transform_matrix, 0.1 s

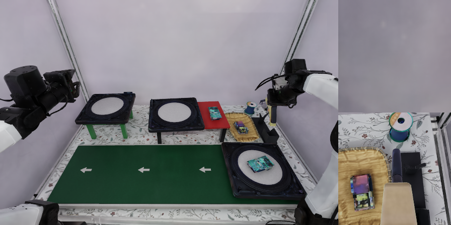R 459 -445 219, 62 -6 -78, -7 -100 2, 21. L 359 354 404, 100 -7 -2, 2 0 100, 41. Camera -200 -4 667, 80 3 -60, 2 -100 -2
right matrix: 0.782 -0.067 0.620 0.459 -0.042 -0.998 -0.056 -0.445 0.622 0.018 -0.783 0.219; gripper: 0.021
left matrix: 0.070 0.016 0.997 0.359 0.998 -0.001 -0.070 0.354 0.000 1.000 -0.016 0.404; gripper: 0.041

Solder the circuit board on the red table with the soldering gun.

right matrix: 0.732 -0.026 0.681 0.485 -0.021 -1.000 -0.016 -0.471 0.681 -0.003 -0.732 0.236; gripper: 0.000
left matrix: 0.070 0.014 0.997 0.359 0.998 -0.002 -0.070 0.354 0.001 1.000 -0.014 0.404
